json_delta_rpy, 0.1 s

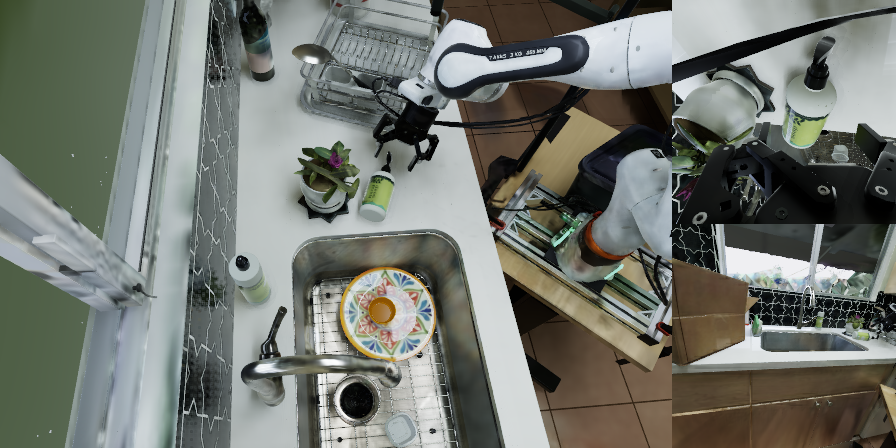R 240 -527 343, 59 -2 -81, -41 86 -32, 88. Camera 796 -246 1219, -35 -29 -89, -64 77 0

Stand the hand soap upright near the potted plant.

{"arm": {"position": {"x": 6.8, "y": 1.6, "z": -8.3}, "rotation": {"roll": -0.3, "pitch": -0.3, "yaw": -0.6}}}
